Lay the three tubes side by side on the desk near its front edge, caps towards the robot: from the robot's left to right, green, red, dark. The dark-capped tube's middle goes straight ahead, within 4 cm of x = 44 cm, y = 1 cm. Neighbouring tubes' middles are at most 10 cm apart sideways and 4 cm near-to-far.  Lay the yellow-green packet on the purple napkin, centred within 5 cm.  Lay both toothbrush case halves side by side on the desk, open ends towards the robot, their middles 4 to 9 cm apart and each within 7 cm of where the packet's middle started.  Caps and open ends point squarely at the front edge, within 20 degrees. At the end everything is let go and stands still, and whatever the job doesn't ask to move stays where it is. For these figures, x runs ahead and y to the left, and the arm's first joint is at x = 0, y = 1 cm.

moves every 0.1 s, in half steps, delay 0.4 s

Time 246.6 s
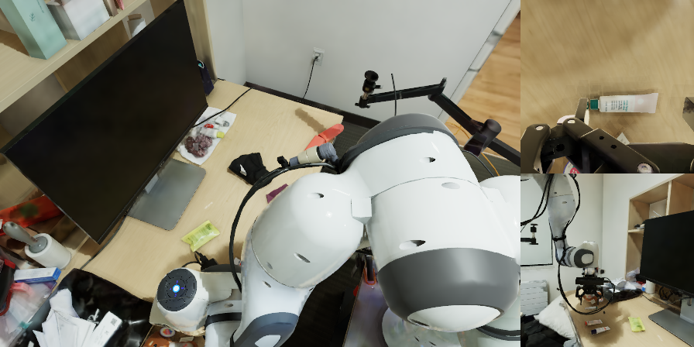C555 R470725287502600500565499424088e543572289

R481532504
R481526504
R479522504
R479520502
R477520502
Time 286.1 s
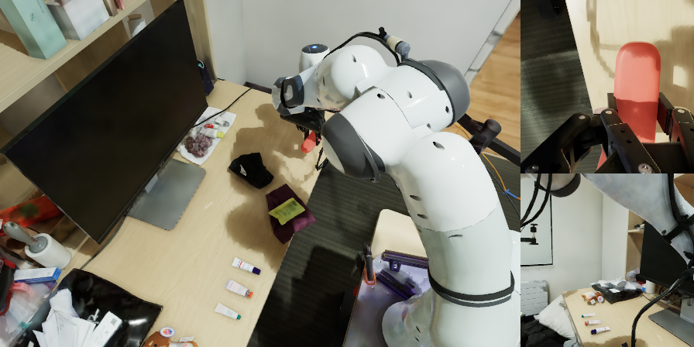C555 R548716434511599493419513557039e552589337

R471484472
R453474450
R438464433500504502490
R444464430
R448458421498512502490
R454456414498520500490
R453454407498526500490
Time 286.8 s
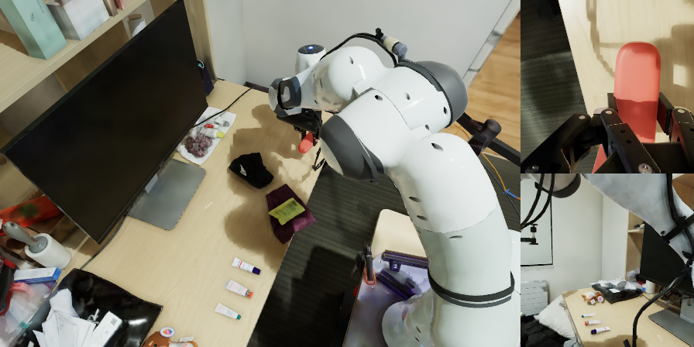C555 R544716433511599493419513557039e551589336

R467462420498520500490
R465464418496522501490
R464468413496524501490
R457466406496528501490
R467470418496522499490
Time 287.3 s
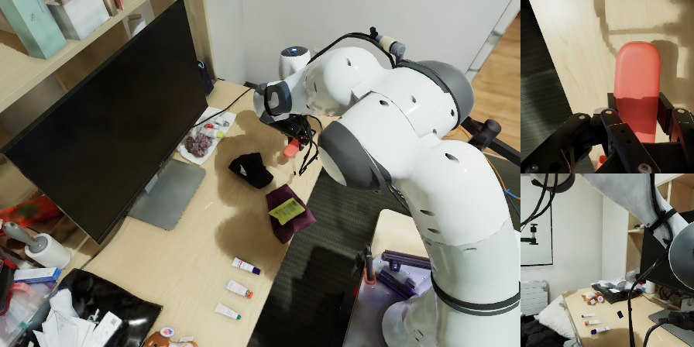C555 R530710423510599493425512565039e549583328

R462474415496522501490
R458478410496524501490
R454480403496528501490
R465482418496522501490
R461482417496524501490
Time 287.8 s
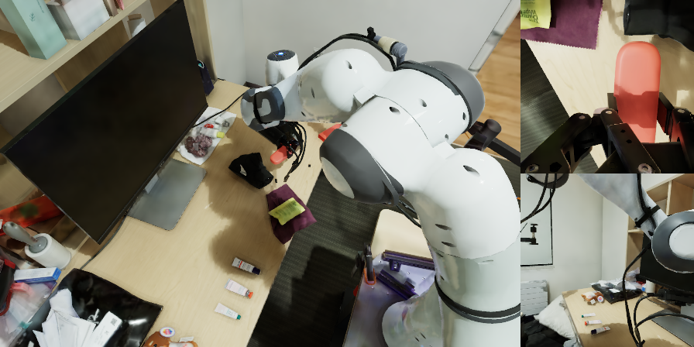C555 R521707413508599492435511575039e548579321

R460484415496526501490
R453486407496528501490
R465486420495522503490
R461488419495524503490
R457488416497526506490
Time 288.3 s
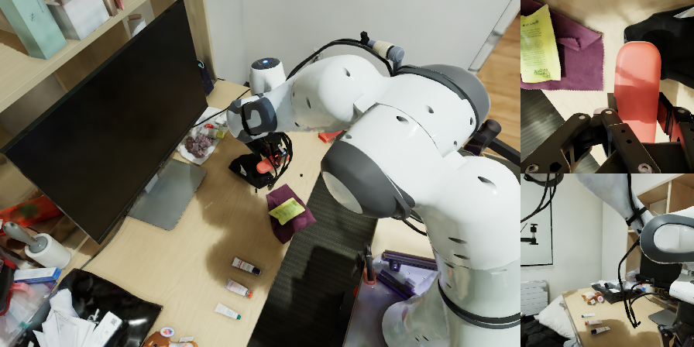C555 R512706403508599491445512583039e547577316

R449488408497530506490
R460488421497524506490
R457488420497524506490
R455490420497528506490
R447490414497530506490
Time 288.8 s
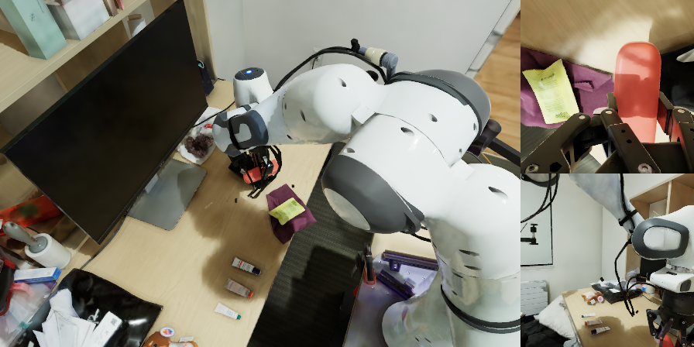C555 R503706392508599490458512590039e545575311

R459490427497524506490
R456492424497524506490
R453492419497528507490
R446492412497530507490
R457492426498524508490
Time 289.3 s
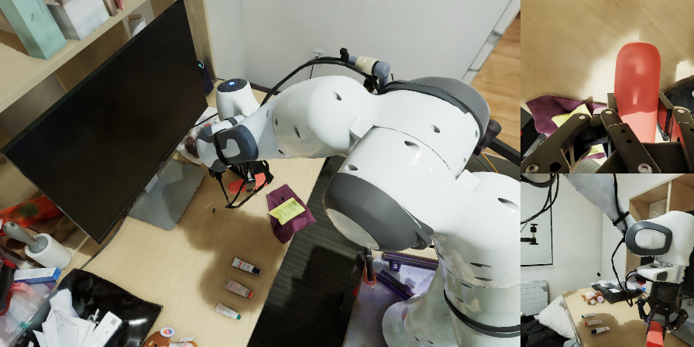C555 R491705380506599489473512595039e544574305

R456492424499524506490
R452492421499528506490
R444492414498530508490
R455492428498524508490
R453492428497524507490
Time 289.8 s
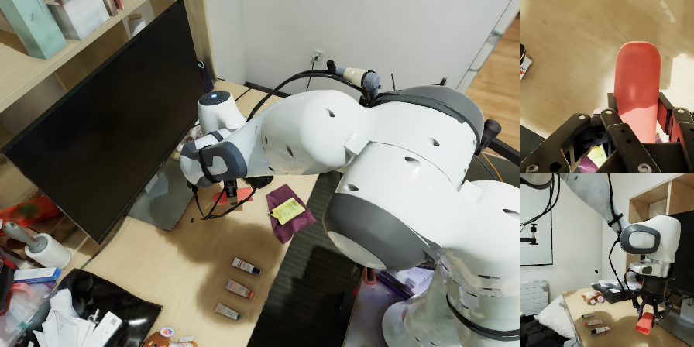C555 R482705370505599488486512598039e542574301

R451492427497528506490
R442492421497530506490
R451492435499524506490
R449506437499524506490
R447522439499528506490
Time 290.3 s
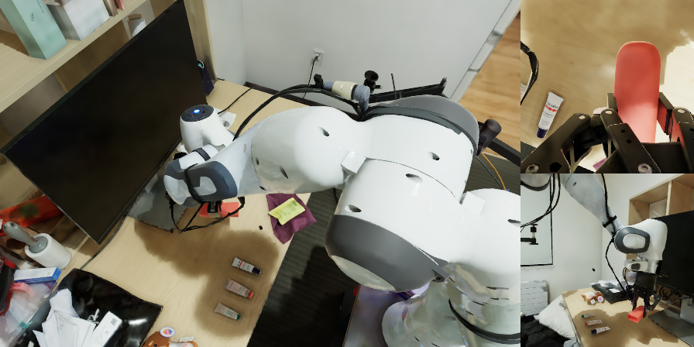C555 R472706358502599488502512599039e541574296

R441536436499530506490
R449562447499534504490
R461578460502534502490
R472582474502532502490
R482576488502528502490
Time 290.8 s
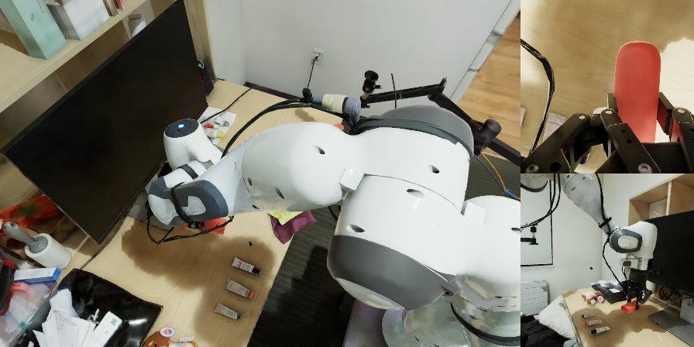C555 R463707346499599487517513598039e539576292

R487562495502524502490
R488548498502522502490e469534480
R490536498501518504490e476530479
R490522498501514504490
R492518500503508505490
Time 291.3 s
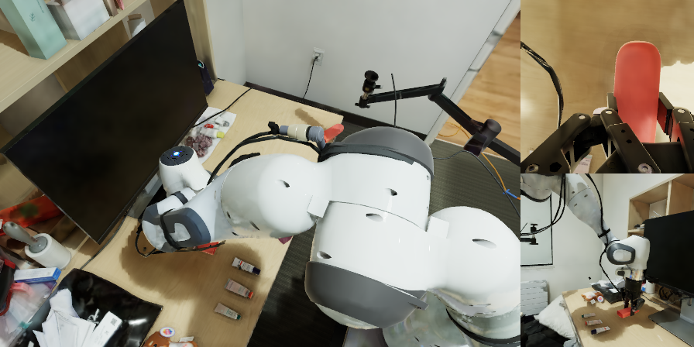C555 R459719341498599488533512594039e533582290

R492514500503506505490
R494516501
R494518499e486518477
R494514499e487516475
R498508498
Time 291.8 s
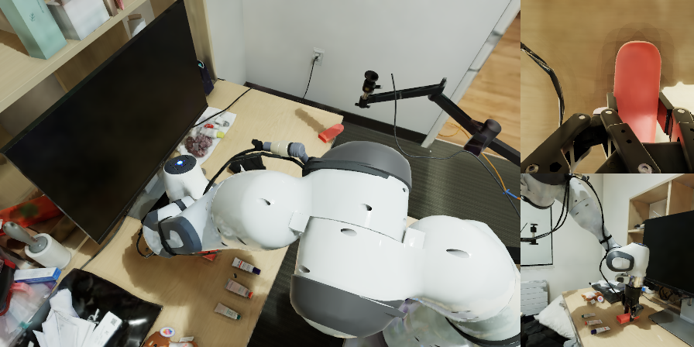C555 R458726341496599488540513591039e529586289

R503504496
R503498496502498502516
R502496498502498502516
R502496498502498502516
R502496498502498502509
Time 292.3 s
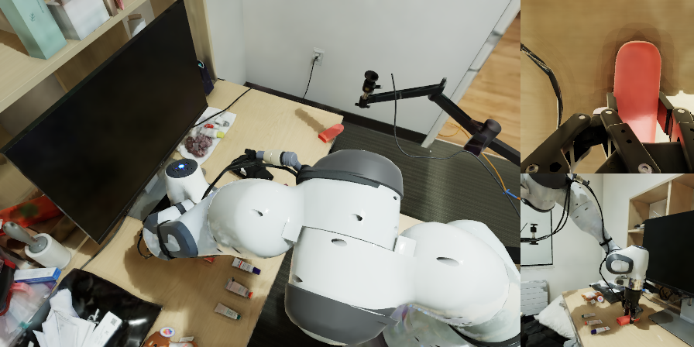C555 R458728341496599488542513590039e527588288

R503498496
R503498496
R503498496
R505500497
R507500497
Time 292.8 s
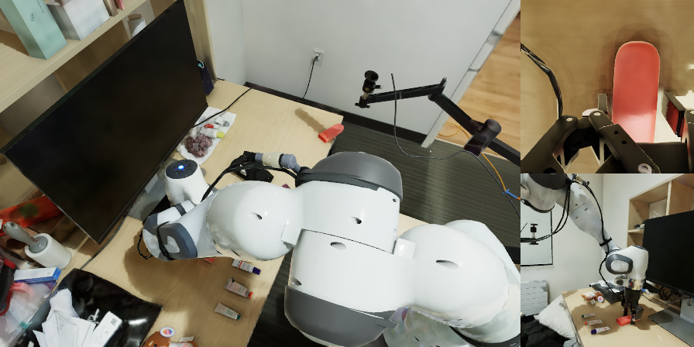C555 R458728341496599489542512590055e527589287

R506500499
R504500499
hold
hold
hold
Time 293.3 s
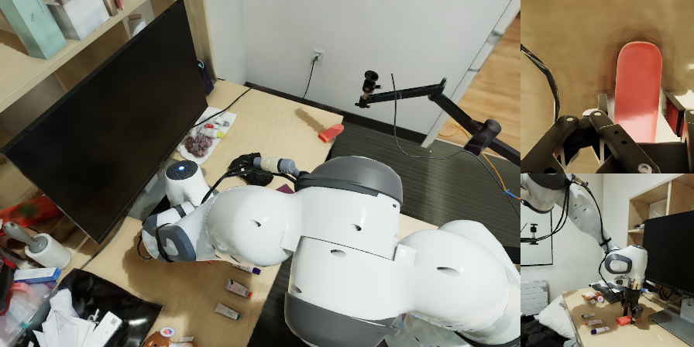C555 R458728340495599489541512591055e527589285

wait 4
R500474500
R502450502
R507410507498492498500
R517380509496484491500
R546372527493476484506
R568376546492474480506
R582414561494476480508e537460521
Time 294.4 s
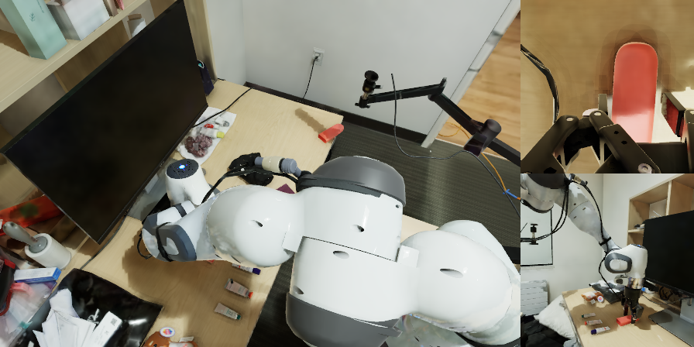C555 R457724342494599491540511591055e529586285

R587450566495476483500e522478525
R585478566496476481500
R566494546497482483500
R564498547497482483500
R567498556499482484500
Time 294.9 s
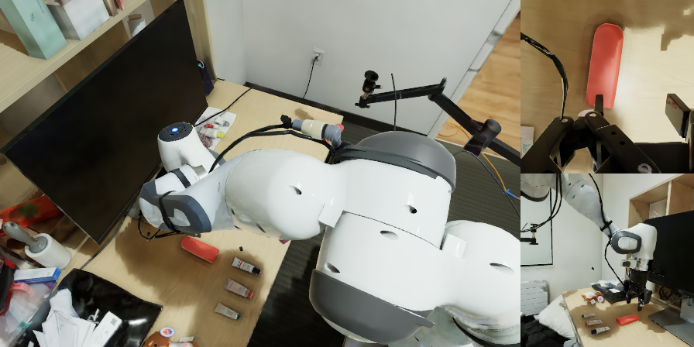C555 R465705351503599489527510596064e535579287

R574498568499480484500
R562498557499484485500
R564498559499484484506
R567498562500482482506
R574500569500478482505
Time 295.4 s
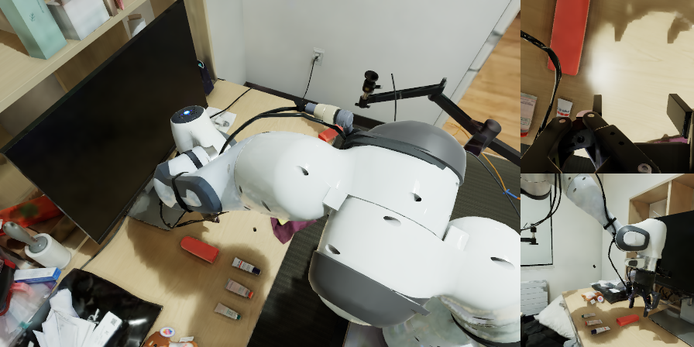C555 R476704361510599490516508598064e536578290

R560500559499484484500
R563500561499484484500
R567498566500482482500
R573498573502480480500
R559498561500484482500
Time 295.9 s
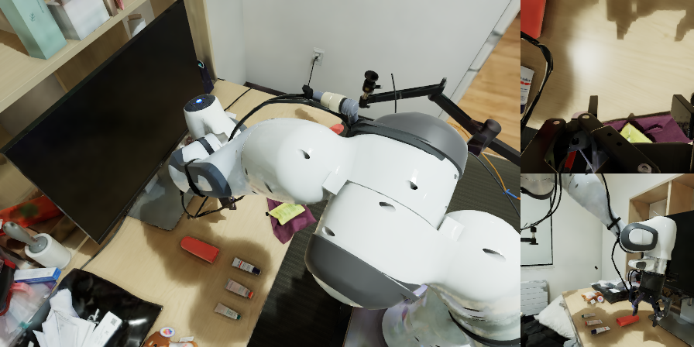C555 R486704370515598492507507599070e537578293

R561498563501484482500
R562498569501482482500
R570496579501478482500
R556496568501484484500
R557496572503482484500
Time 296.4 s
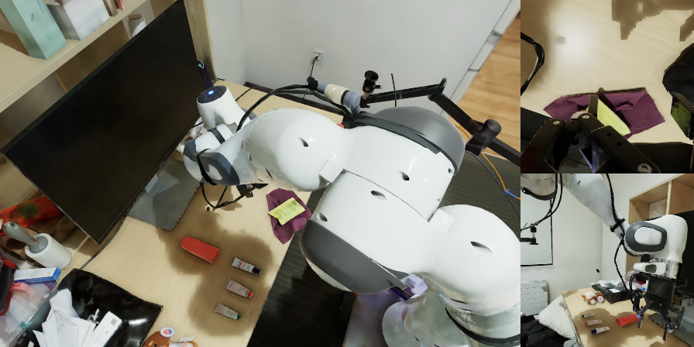C555 R497705381522597495497506600070e536579297

R558496577505480483500
R565498586507478483500
R551500573507484485500
R554500576507482485500
R560500581507480485500
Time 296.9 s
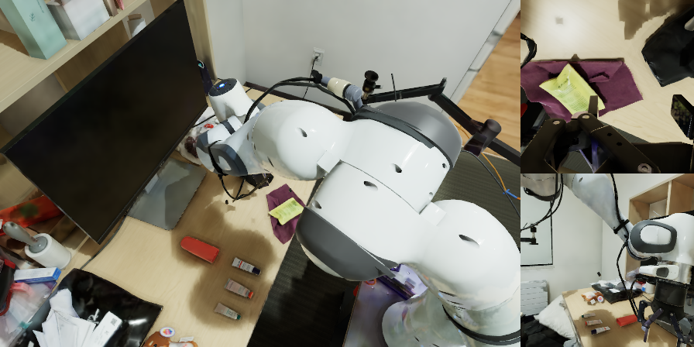C555 R508704391528596498486506599070e536580301

R566498588507478483500
R555500574505482485500
R559500575507482485500e497516534
R560502579507480485500e497518536
R567504586507478485500
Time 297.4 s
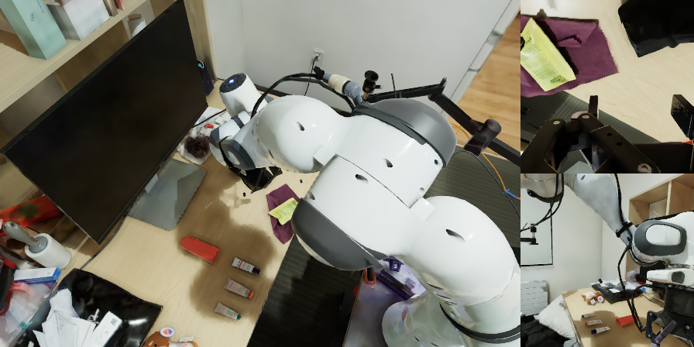C555 R518704402533594504476504597070e536582304

R554506570505484487500
R556510570505482487500
R557512574507480487500
R564514582507478485500
R554512566507482487500
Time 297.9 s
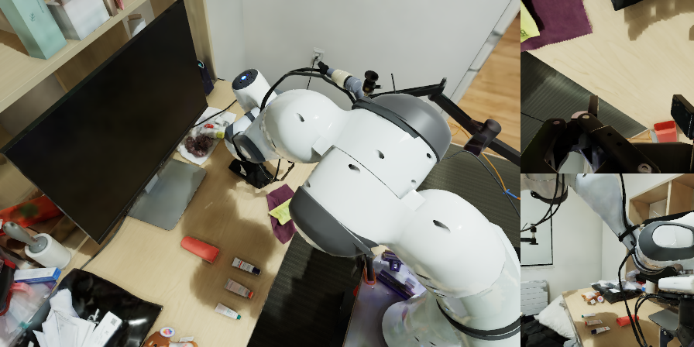C555 R527704413537592511467502594070e536583308

R558516566507482487500
R560520571507480487500
R566522578507478485500
R557520564505482487500
R557524564502486488500
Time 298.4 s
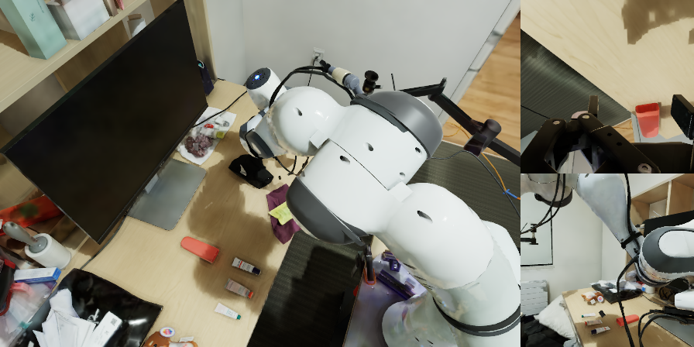C555 R538706425540590519456500590070e535587313

R556526568502488492500
R560526577502490492500
R548522568501492494500
R546522568499494494500
R539522563499496494500
